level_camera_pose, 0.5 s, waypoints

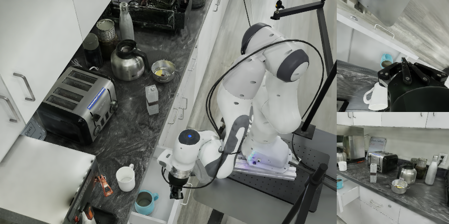R 18 1296 611, -15 98 -14, 21 -11 -97, 0. Camera 1315, 0 78 62, 100 0 0
R504824403485598486521489403000

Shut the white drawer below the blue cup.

R517841391482596480497479402000
